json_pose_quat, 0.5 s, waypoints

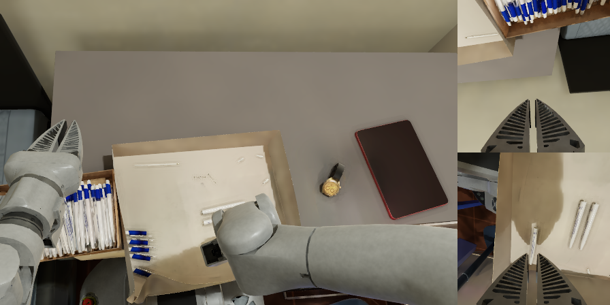R 456 -191 55, 2 -31 -95, 98 18 -4, 16. L 688 172 221, 83 -12 -54, 14 99 0, 10. Camera 372 27 881, 34 -19 -92, -14 -98 15
{"right": {"position": [0.456, -0.191, 0.055], "rotation": [0.106, 0.630, 0.761, -0.115], "gripper": 0.016}, "left": {"position": [0.688, 0.172, 0.221], "rotation": [0.478, 0.061, 0.876, -0.035], "gripper": 0.010}}

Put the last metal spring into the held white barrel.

{"right": {"position": [0.457, -0.199, 0.044], "rotation": [0.133, 0.670, 0.719, -0.130]}, "left": {"position": [0.688, 0.173, 0.221], "rotation": [0.478, 0.061, 0.876, -0.034], "gripper": 0.012}}
